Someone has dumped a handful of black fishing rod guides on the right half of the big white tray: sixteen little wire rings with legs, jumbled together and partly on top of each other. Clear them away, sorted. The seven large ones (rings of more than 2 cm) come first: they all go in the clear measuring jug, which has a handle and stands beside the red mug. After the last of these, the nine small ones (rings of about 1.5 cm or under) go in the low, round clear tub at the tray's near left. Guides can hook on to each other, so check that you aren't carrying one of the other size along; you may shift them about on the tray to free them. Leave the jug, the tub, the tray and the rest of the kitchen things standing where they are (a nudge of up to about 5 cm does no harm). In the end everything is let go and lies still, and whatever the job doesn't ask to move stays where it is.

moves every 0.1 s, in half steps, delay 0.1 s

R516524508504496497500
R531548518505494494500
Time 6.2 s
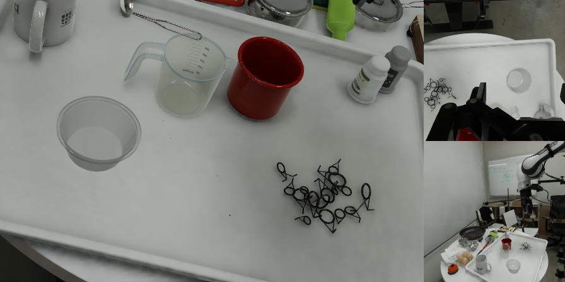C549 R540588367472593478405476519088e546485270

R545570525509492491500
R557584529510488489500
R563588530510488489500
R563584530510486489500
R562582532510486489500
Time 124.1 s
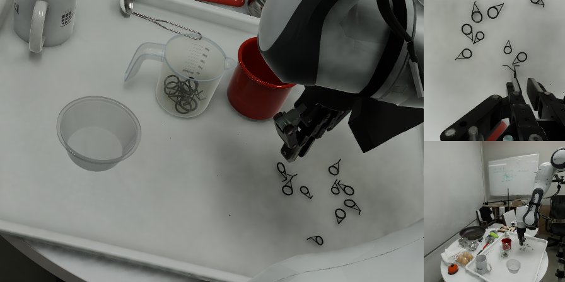C549 R568666386500600500419500441016e560507324

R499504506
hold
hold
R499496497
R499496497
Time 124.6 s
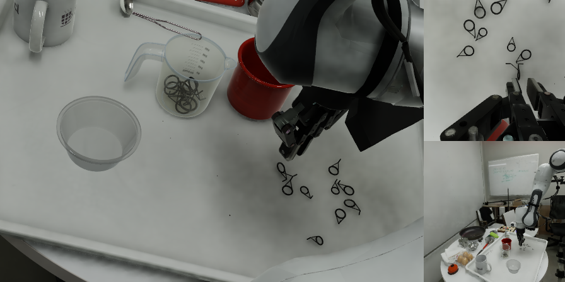C549 R568667387501600500419501441016e560508326

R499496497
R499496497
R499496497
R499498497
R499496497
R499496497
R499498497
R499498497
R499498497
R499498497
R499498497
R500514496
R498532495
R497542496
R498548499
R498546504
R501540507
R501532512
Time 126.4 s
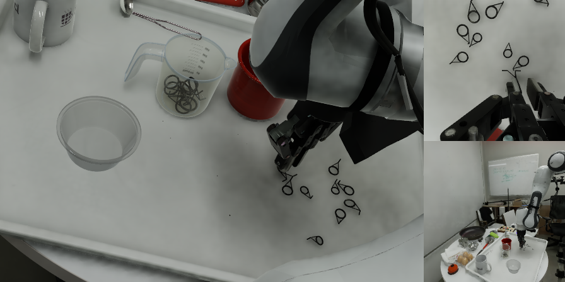C549 R568671385500600499419500441016e560510327

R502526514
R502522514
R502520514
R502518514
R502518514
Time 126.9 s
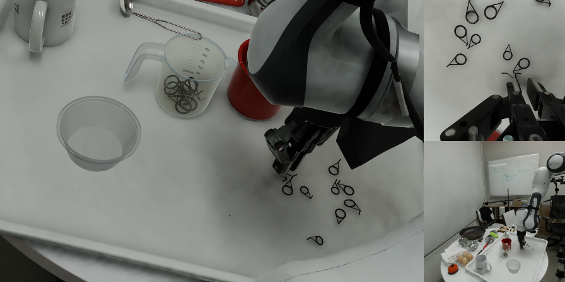C549 R568673385500600499419500441016e560512329

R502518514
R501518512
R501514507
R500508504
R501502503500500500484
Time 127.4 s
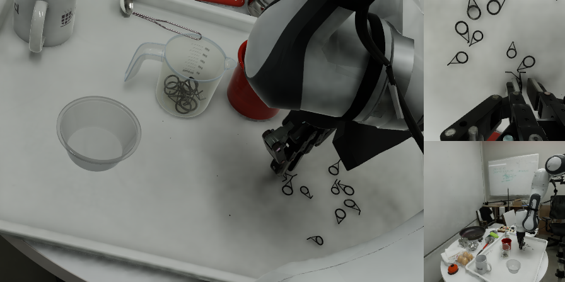C549 R568675387500600500419500441016e561514330

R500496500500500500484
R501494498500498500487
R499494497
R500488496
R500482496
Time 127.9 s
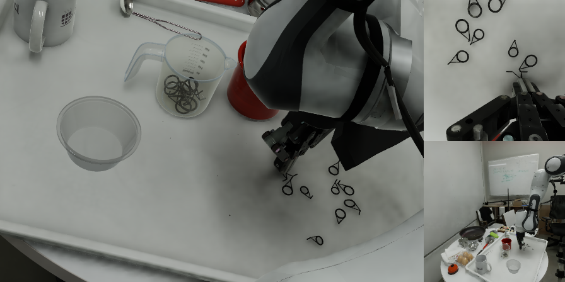C549 R568676387500600500419500441001e561514331

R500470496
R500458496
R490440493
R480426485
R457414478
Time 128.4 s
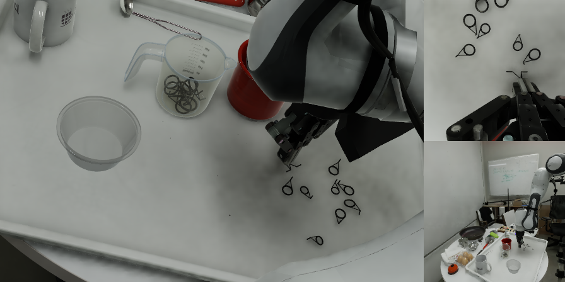C549 R568671390501600502420502441001e560511328

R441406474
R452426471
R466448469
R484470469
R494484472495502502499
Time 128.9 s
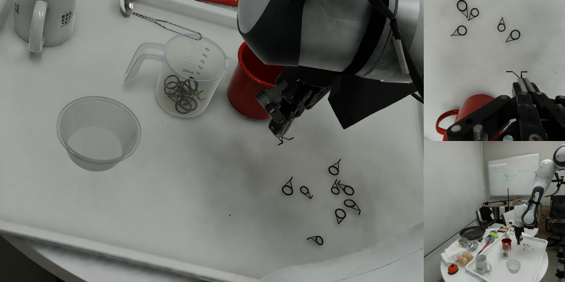C549 R561661390501600503420502440001e557504322

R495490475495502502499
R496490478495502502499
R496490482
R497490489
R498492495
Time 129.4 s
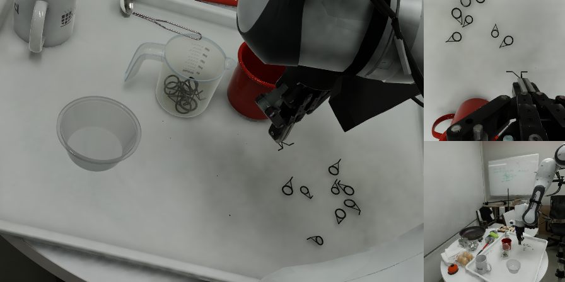C549 R561660387501600500419501441001e556503320

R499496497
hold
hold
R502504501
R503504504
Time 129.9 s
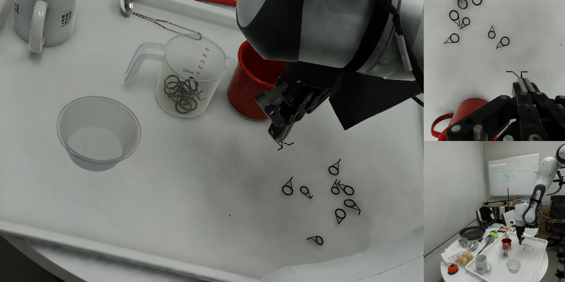C549 R560659386501600500419500441001e556502319

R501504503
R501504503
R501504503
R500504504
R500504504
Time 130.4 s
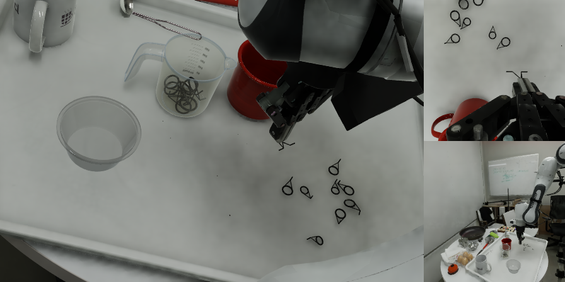C549 R561659386500600500420500441001e556502319

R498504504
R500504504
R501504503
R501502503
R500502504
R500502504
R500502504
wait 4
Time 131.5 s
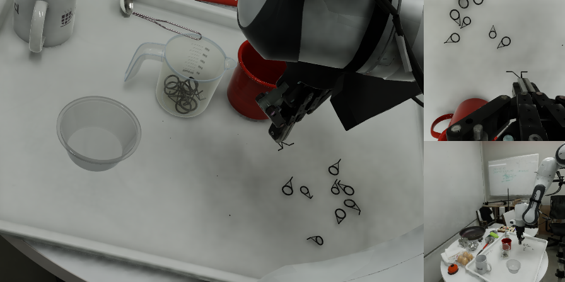C549 R561659386500600500420500441001e556502320

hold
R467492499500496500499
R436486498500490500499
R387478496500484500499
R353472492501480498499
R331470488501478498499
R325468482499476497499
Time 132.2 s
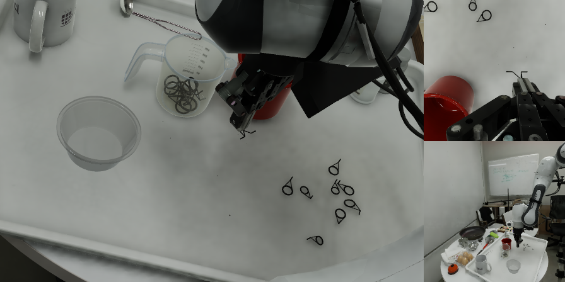C549 R541658388498600501427499432001e550502320

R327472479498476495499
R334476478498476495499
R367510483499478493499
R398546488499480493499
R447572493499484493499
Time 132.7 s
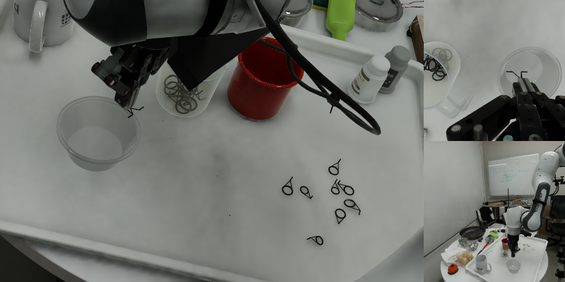C549 R509657385497600501440499420001e539503321

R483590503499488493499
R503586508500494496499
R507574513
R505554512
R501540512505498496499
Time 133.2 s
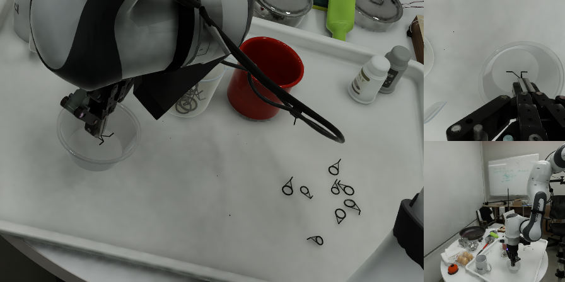C549 R507671384499600498444497417001e535511329

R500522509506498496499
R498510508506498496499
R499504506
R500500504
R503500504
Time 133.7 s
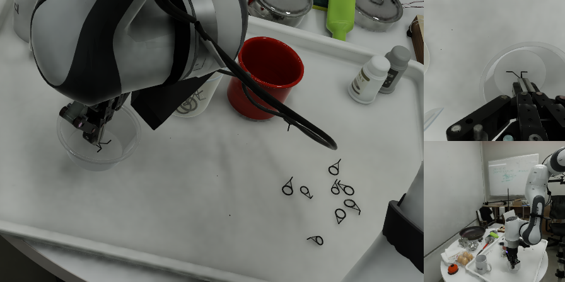C549 R506673385498600499445498416001e534514331

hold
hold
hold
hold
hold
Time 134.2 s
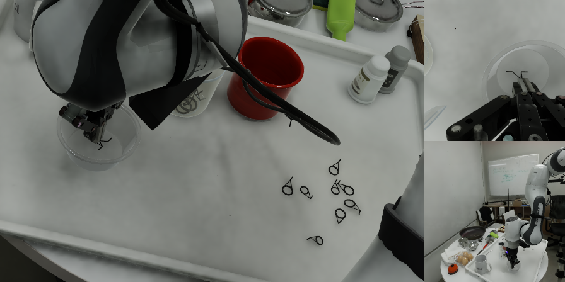C549 R506673385500600501445501416001e533514331

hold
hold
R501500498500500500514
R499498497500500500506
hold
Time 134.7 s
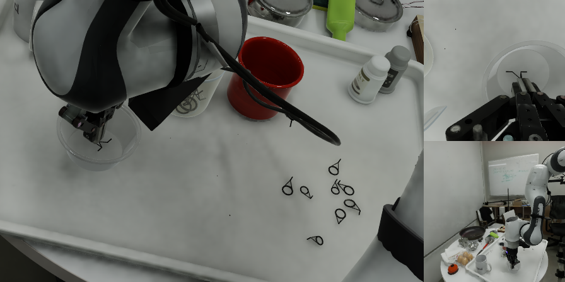C549 R507673385500600501445501417007e533514331

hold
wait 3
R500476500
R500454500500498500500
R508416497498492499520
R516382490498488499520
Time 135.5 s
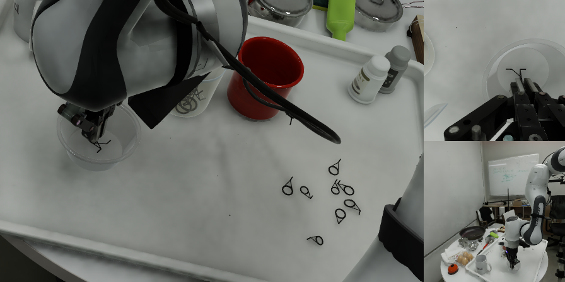C549 R506671386500600502445502416009e535511328

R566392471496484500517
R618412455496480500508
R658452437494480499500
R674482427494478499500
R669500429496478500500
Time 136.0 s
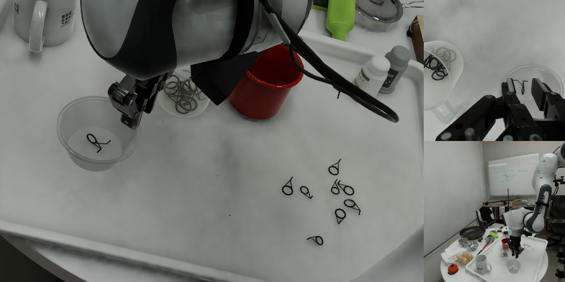C549 R524658381501600501453501412027e544502319

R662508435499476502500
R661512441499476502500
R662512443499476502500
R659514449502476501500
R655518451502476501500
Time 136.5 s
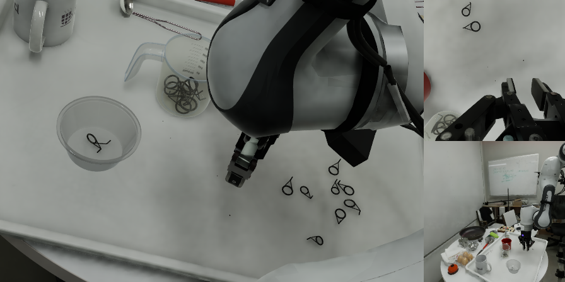C549 R552662371500600499463500407027e556500316

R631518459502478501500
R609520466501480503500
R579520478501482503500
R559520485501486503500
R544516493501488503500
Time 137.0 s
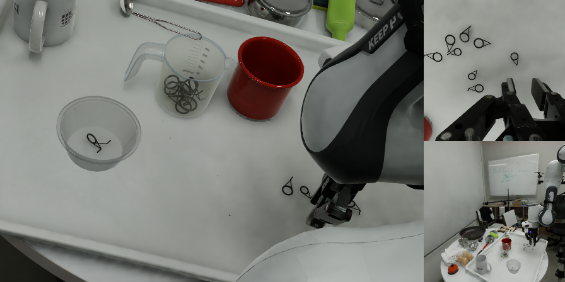C549 R574664363501600500471500404027e567501314

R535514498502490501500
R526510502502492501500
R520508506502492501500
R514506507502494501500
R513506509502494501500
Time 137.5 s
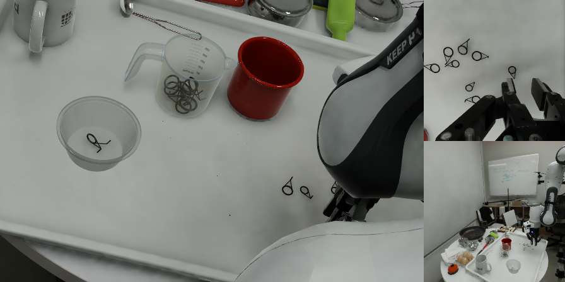C549 R578666361500600500474500403027e569502314

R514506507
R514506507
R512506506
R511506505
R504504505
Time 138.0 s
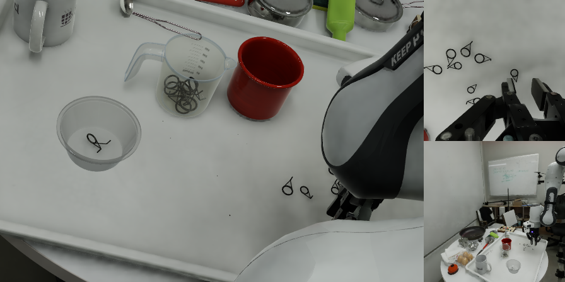C549 R580666362500600501476501403027e570502314

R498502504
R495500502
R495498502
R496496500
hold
